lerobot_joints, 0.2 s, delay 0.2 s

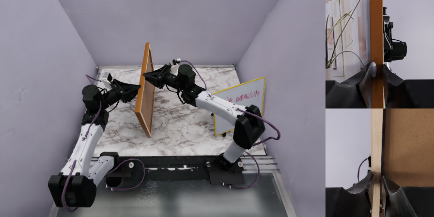R joints 41 100 79 22 -18 89, 355 112 350, 52 85 2, 2 1 -100, 15. L joints -1 56 43 14 47 -91, 285 152 346, 67 -74 1, 0 0 100, 21. Camera -112 42 853, 49 -1 -87, -1 -100 0
{"right_j1.pos": 41.1, "right_j2.pos": 99.9, "right_j3.pos": 78.6, "right_j4.pos": 22.2, "right_j5.pos": -17.9, "right_j6.pos": 88.5, "right_grip.pos": 17, "left_j1.pos": -1.3, "left_j2.pos": 55.8, "left_j3.pos": 43.1, "left_j4.pos": 13.9, "left_j5.pos": 46.8, "left_j6.pos": -91.2, "left_grip.pos": 24}

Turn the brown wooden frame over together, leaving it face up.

{"right_j1.pos": 41.7, "right_j2.pos": 102.3, "right_j3.pos": 79.7, "right_j4.pos": 21.6, "right_j5.pos": -15.7, "right_j6.pos": 88.8, "right_grip.pos": 0, "left_j1.pos": -0.1, "left_j2.pos": 57.0, "left_j3.pos": 43.0, "left_j4.pos": 13.4, "left_j5.pos": 47.5, "left_j6.pos": -90.9, "left_grip.pos": 0}
